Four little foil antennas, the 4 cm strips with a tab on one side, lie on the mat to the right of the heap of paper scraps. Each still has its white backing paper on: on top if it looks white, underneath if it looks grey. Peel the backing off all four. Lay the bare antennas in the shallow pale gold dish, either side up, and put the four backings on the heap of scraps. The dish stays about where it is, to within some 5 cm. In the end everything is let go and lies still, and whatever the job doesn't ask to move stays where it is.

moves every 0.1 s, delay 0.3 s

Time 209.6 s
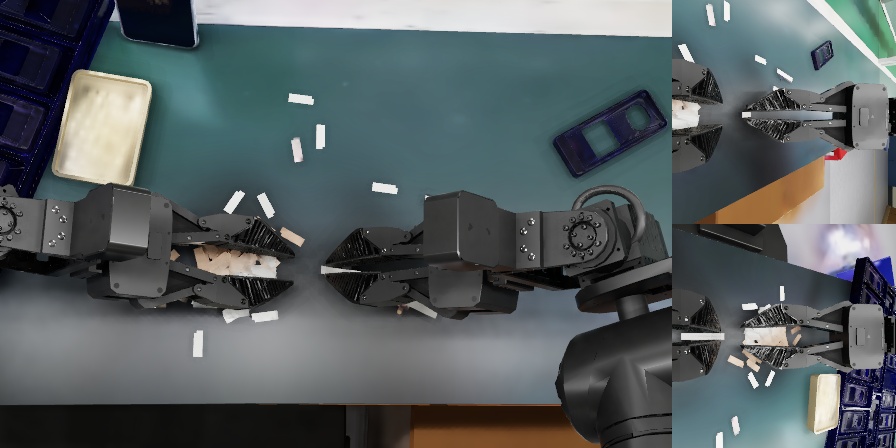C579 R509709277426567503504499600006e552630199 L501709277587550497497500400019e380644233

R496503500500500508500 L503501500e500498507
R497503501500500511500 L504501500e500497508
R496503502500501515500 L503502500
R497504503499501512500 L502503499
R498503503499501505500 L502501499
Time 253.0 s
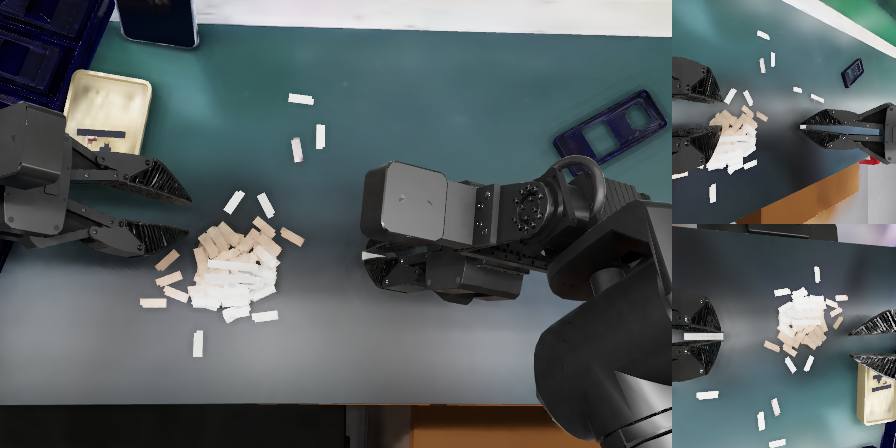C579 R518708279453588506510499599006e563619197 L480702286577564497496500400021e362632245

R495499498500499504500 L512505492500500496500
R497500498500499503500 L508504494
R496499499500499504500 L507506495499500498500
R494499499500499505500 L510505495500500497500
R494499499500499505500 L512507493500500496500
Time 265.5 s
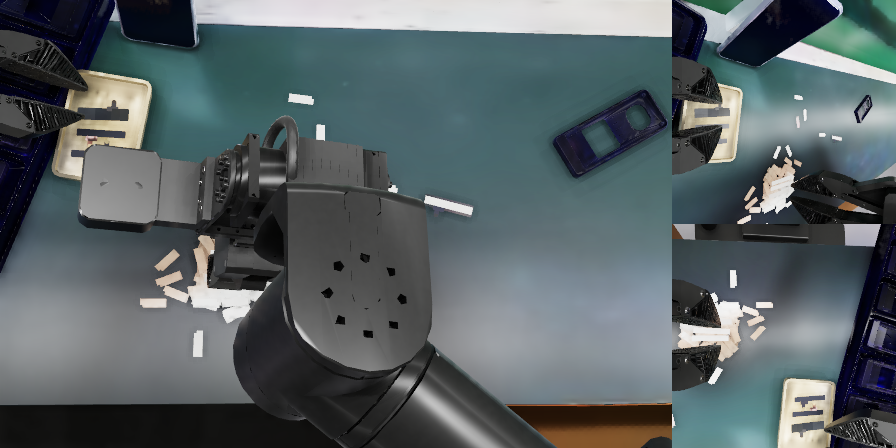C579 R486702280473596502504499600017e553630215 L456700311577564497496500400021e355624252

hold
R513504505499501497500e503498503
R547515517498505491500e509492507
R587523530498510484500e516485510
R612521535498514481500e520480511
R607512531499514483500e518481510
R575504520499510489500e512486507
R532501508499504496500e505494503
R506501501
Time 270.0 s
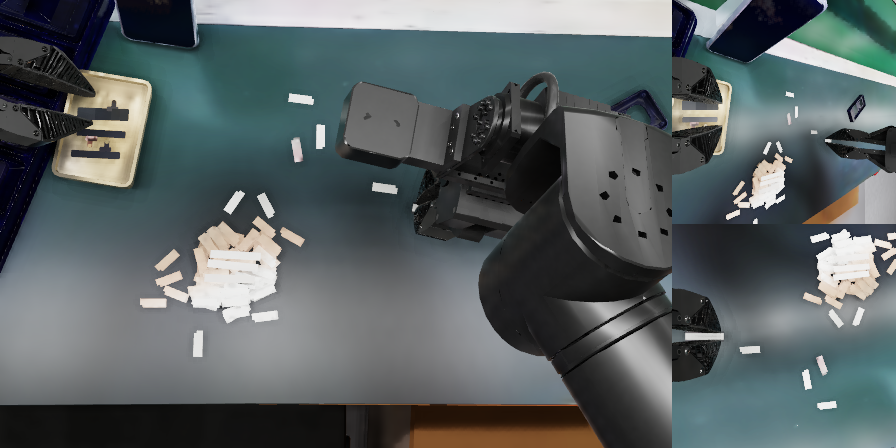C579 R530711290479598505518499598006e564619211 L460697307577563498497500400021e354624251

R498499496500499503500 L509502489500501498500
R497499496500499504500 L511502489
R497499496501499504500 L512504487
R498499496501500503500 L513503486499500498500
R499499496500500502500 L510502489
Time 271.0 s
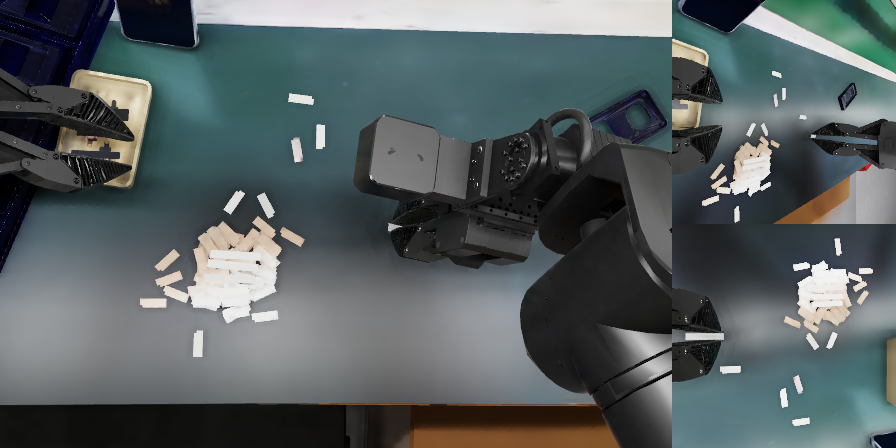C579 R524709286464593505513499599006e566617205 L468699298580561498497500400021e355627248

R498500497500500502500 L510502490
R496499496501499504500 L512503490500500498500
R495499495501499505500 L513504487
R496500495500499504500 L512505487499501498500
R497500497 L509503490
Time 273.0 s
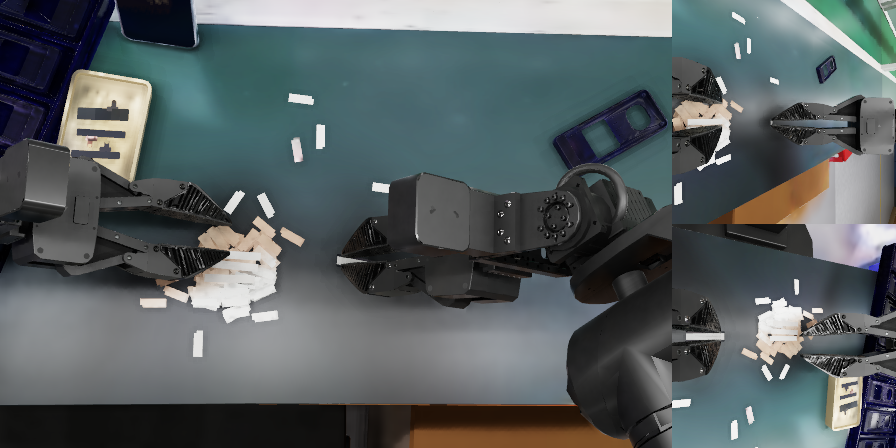C579 R512707278439579504505499600006e564618200 L489704281586552498497500400021e365636242

R498504499499501506500 L514507492
R497503499500500506500 L515506492
R497503500500500507500 L515507493
R498503499500500506500 L512505494
R498504500500500507500 L512506495
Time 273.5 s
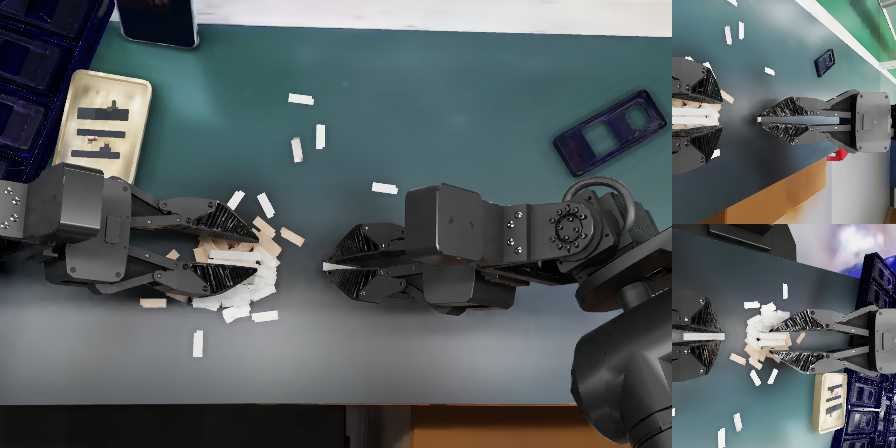C579 R509708277431572504504499600006e562621201 L495707279586550497497500400021e370638241

R497504500500500510500 L513507497
R497505500500501511500 L514508497
R499504501500501508500 L511506497
R498504501500500511500 L508506497
R497503501500500517500 L508506498
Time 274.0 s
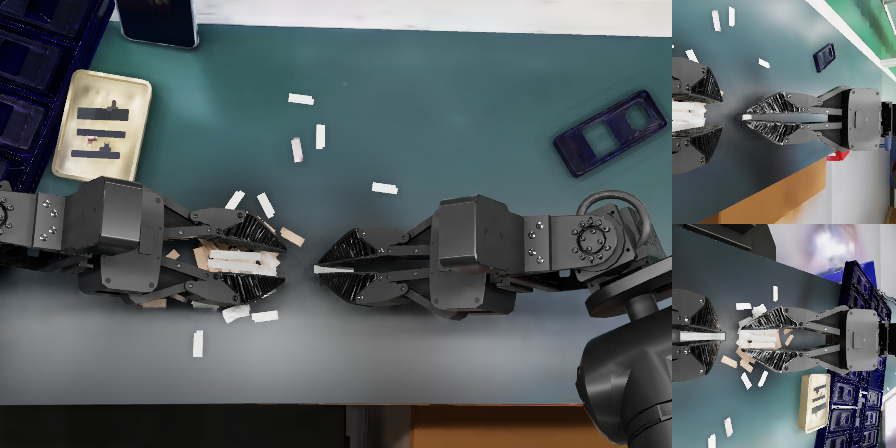C579 R507709276420560504504499600006e557626205 L501709278586550497497500400021e376639241

R499505502499501511500 L507506498
R501504504 L507504497
R502499503 L505502498500501500495
L503501498500501500495
L501501498501500500490
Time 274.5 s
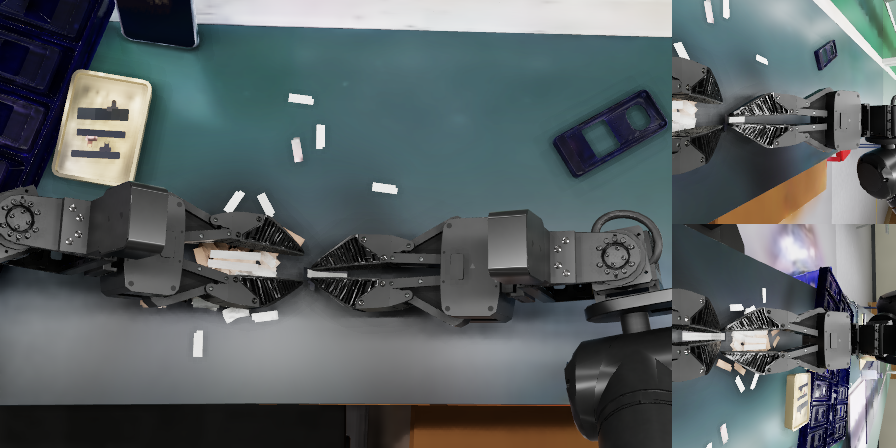C579 R506711277411545504504500600006e550633212 L504712277586550497497500400021e379640242

L501501498501500500491
L501501497500501499492
L501501499500501500494
L500501500500500500495
L501499500500500500495
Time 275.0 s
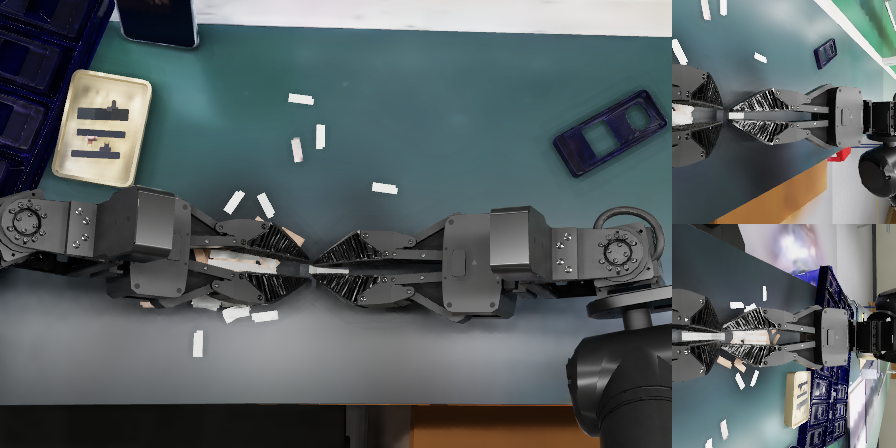C579 R506711277411545504504500600006e550633212 L504712277587550497496500400009e380640242

L501499500500500500495
R500497500500500497500 L500500500500500500505
R501494500500500494500
R501494499501500496500
R500495499501500496500 L499499499
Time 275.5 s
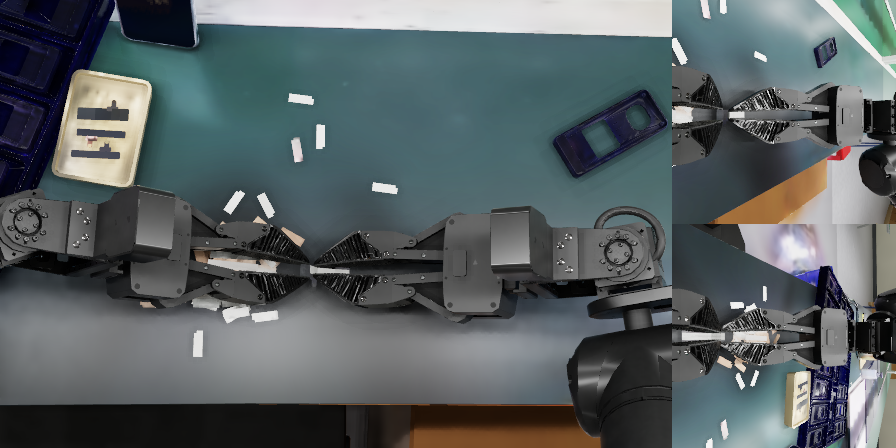C579 R506711277412547504504500600006e551632211 L505712277586550497496500400009e380640242

R500496500500500494500 L499498499
R501493500500499493500 L499497500
R500494499500499494500 L498498501
R499495498500500495500 L498498501
R499496498500500496500 L498498501
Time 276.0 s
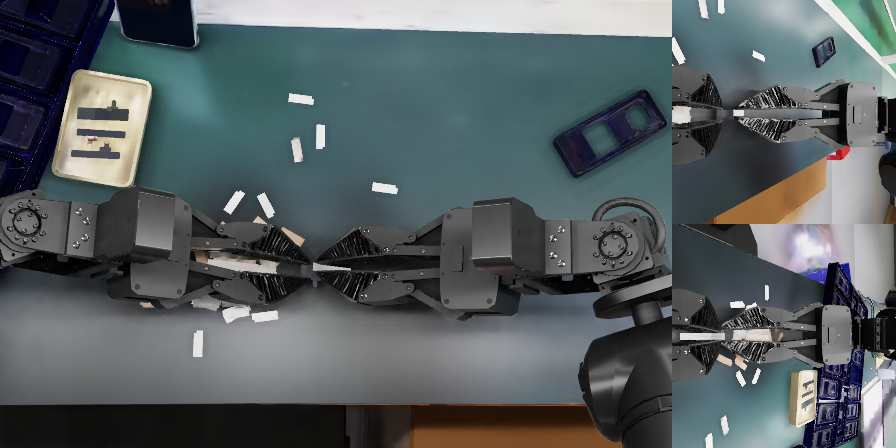C579 R507708277417556504505500600006e556627205 L505711277586550497496500400009e380640242

R501492498500499491500 L497494501
R502488500500500486500 L496490501
R499486500501499488500 L497491502
R497493497501498495500 L498495502
R498499497 L498498502
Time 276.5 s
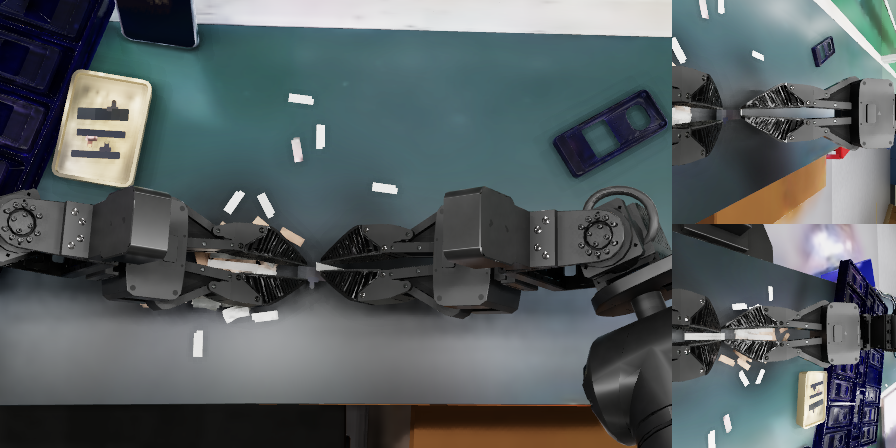C579 R509705277426568504506500600006e561622201 L504709276586550496496500400009e379640242

L499499502
hold
hold
hold
hold
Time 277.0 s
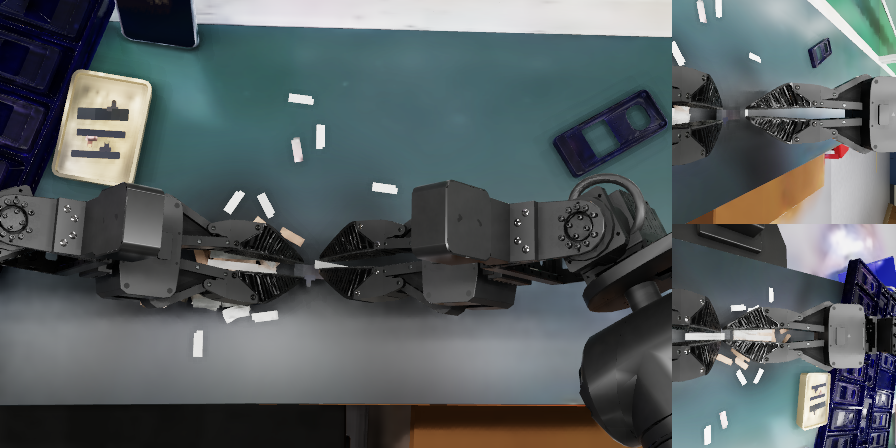C579 R508703277429571503504499600006e565617199 L503708277586550497496500400009e376639242

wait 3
R497500500500501497500 L494497501
R494500499499501495500 L489495502500500502500
R490498498500499495500 L487494503500500503500
R491499499500499496500 L490492503500500502500
R490499498500499496500 L489494504500500502500
R490499498500499496500 L488495505500500502500
R489499498500499496500 L487495507500500502500
R490500498500500496500 L487495507501501502500
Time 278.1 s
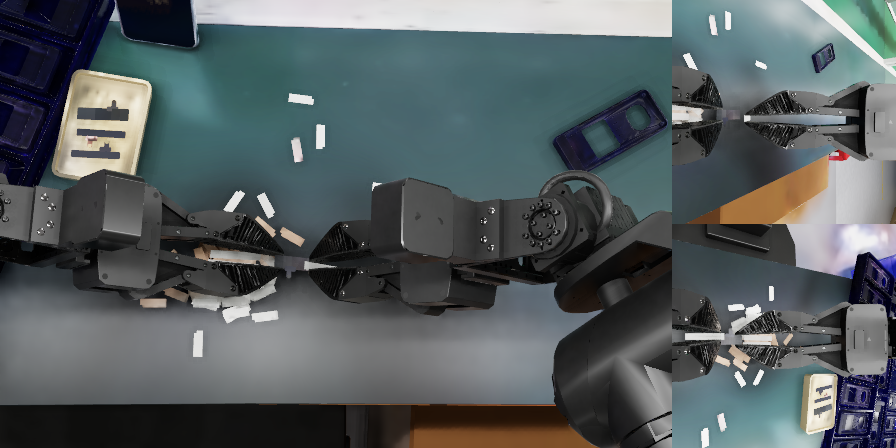C579 R505703277436577503505499600006e565617199 L498705278584553497497500400009e372638243

R489498499500500496500 L487496507501501502500
R489498498500499496500 L488496507500500502500
R489498498500499496500 L488496507500500502500
R492499499 L492497504
R492499500500500498500 L492498505500500501500
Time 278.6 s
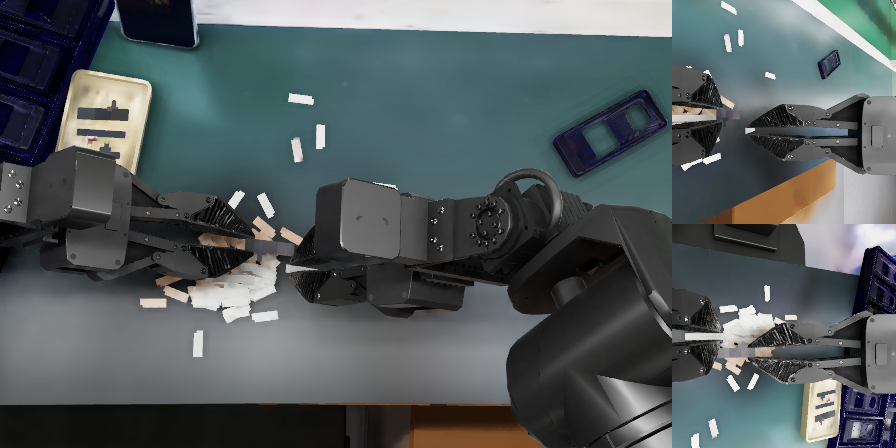C579 R501704276442582503504500600006e565617199 L491704282582557497497500400009e368636244

R492500500500500496500 L490499506499500502500
R488499499501499496500 L488499510
R488499499500499497500 L488498510501500502500
R491499499 L492499507
R491499500500500498500 L493499506
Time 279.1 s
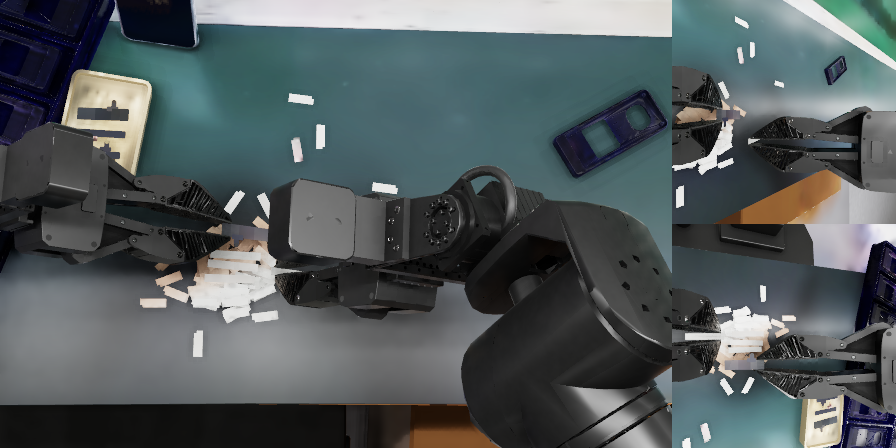C579 R498704275449586503504499600006e564618200 L487702285581559497497500400009e365634246

R491500499500500496500 L491499507500501501500
R488499498500499496500 L487500510
R488499498500499496500 L487499511500500502500
R491499499 L491500507
R491499499500499499500 L493500507
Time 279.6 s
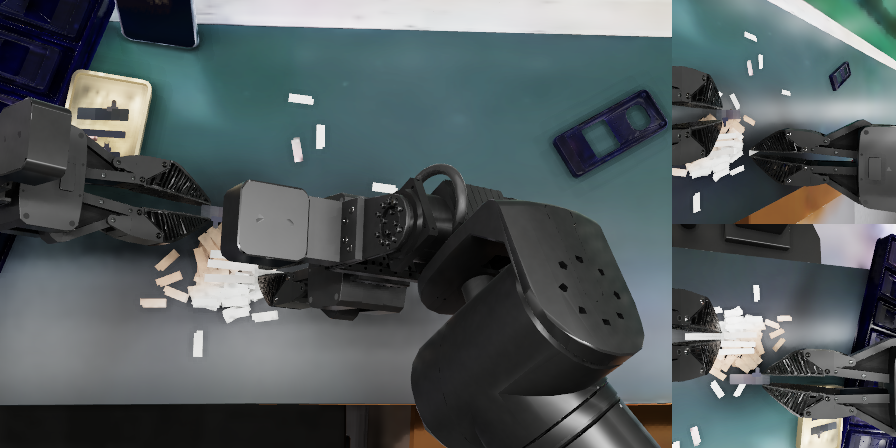C579 R495704275454589503505499600006e563620202 L482702289580560497496501400009e363632247

R493500499500500497500 L491500507500500501500
R490500498500500497500 L488501511
R490500498500499497500 L488501511500500502500
R493500499 L492501507
R492500500500499498500 L492501508
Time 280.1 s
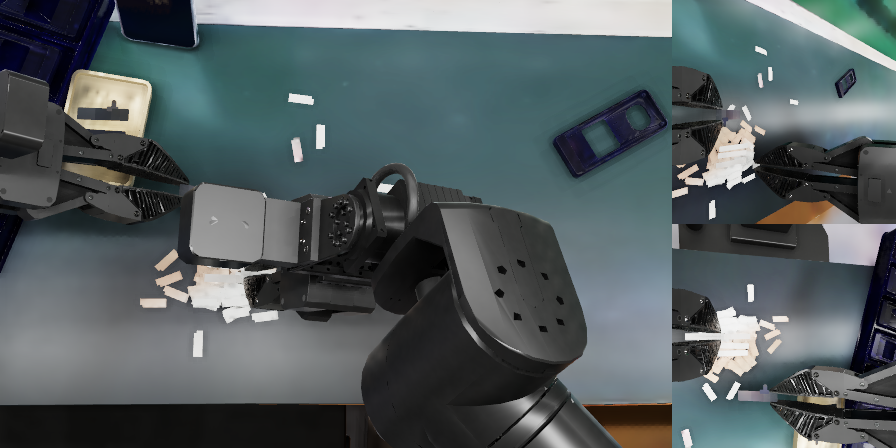C579 R492705274460591503505499600006e561622204 L477701293578562497496500400009e361630248

R493501499500500497500 L490501508
R490500498500500497500 L488501511500500502500
R491500498499500496500 L488501511
R492499499 L493500508
R493500500 L491502508
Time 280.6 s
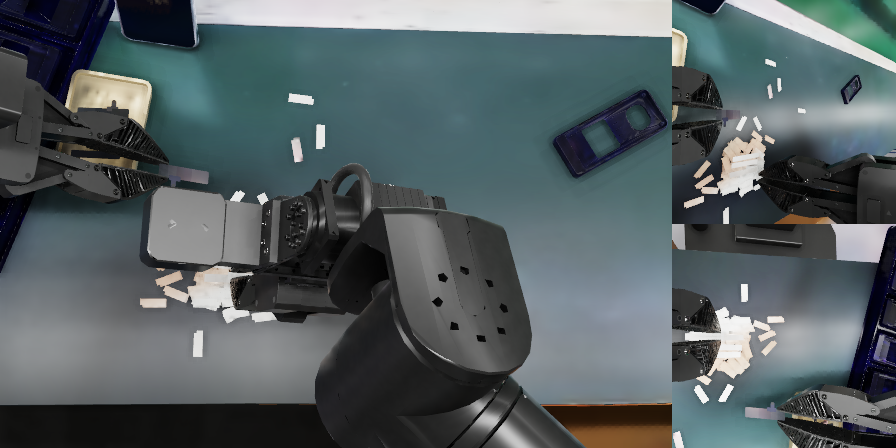C579 R490706274465594503505499600006e559625207 L473702297577564497496500400009e360629250

R496503500500499498500 L491502509
R496505499 L488502512
R494504499500500498500 L488502511
R496504499500500497500 L488501511
R495504499 L488502511
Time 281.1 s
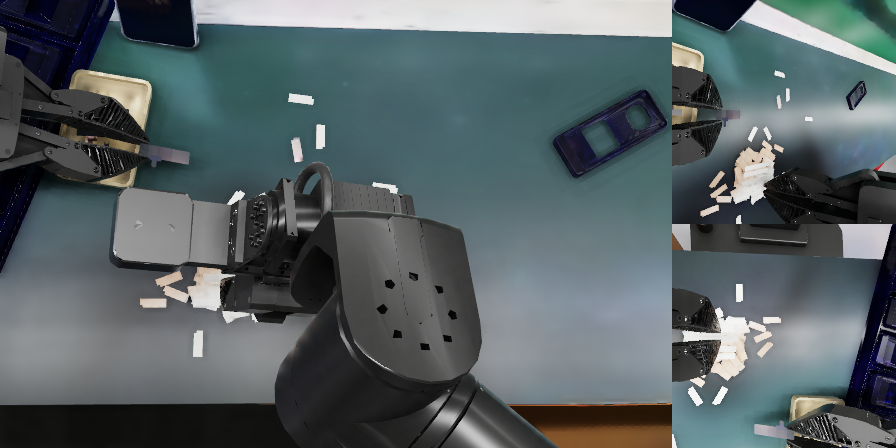C579 R487707274469595502504499600006e557627210 L469702302577564497496500400009e359627251

R496504499499500498500 L490501510
R498502500499500499514 L490502510
R496500500500500500513 L490502511
R499500499500500500510 L489502512
L490502512
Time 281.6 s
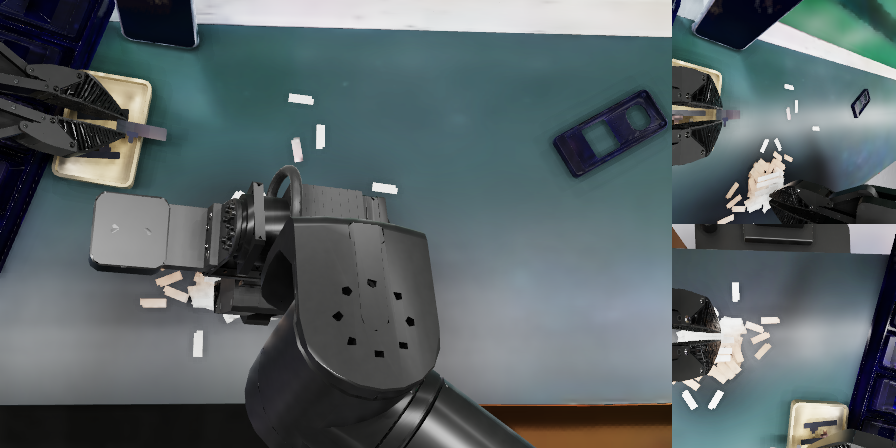C579 R486709274473596502504499600008e555629211 L464702307577564497496500400009e358626252

R498499500 L491501510
L492501510
L492501511
L491502511
R499494499 L495503506
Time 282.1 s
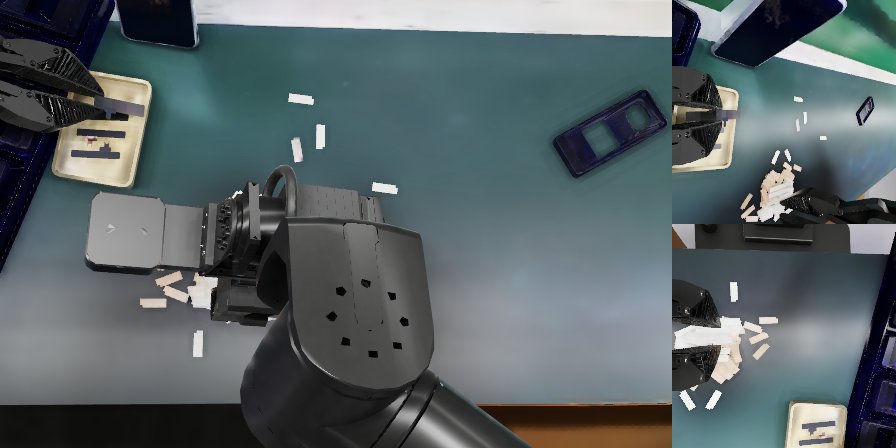C579 R486709274473596502504499600017e554629212 L459703312577564497496500400009e359625253

R499488499 L499505502
R501485501 L501506499
R501489502 L501505498
R501495502 L501504497499500500514
R502498501 L501502497499500500513
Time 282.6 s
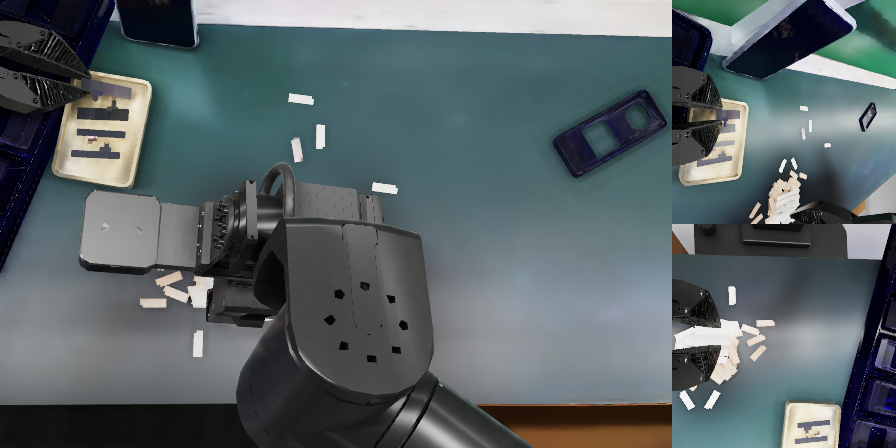C579 R485705273473596501504500600017e555629212 L456704316577564498496501400009e359625254

R502500500 L501502498499500500510
L501502498
L501501498
hold
hold
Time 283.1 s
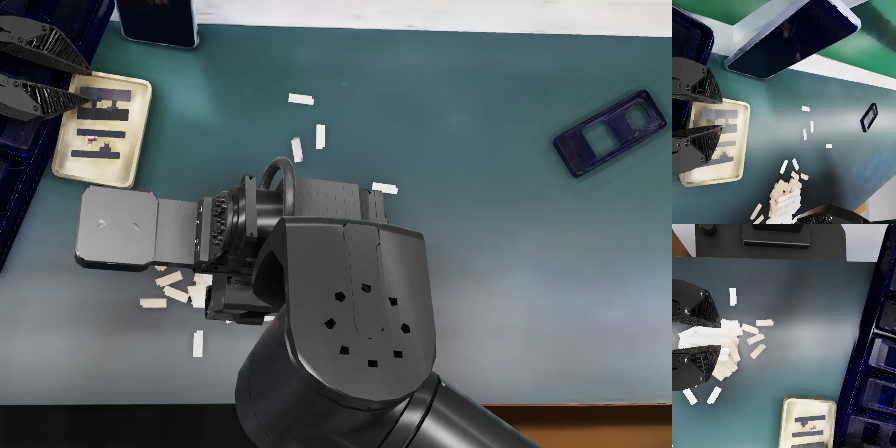C579 R485703274473596502504499600017e556628212 L456705316577564498497500400021e360625254

R506497500500500500540 L500497499
R511493500500500500540 L500493498
R513491501500500500540 L498490499
R512491500500500500540 L497490501
R512491500500500500537 L497490501
R512491499500500500526 L498489501
